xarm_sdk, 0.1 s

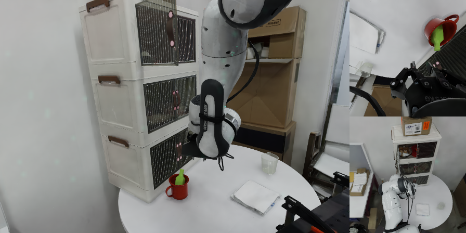R 642 56 165, 40 -24 -89, 64 77 8, 42. Camera -7 484 591, 86 -42 -28, -46 -89 -6
arm.set_servo_cartesian([642.2, 56.4, 164.7, 175.0, 27.2, 137.9])
arm.set_gripper_position(408)

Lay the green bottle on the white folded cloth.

arm.set_servo_cartesian([654.5, 111.8, 161.1, 173.9, 27.8, 138.0])
arm.set_gripper_position(412)
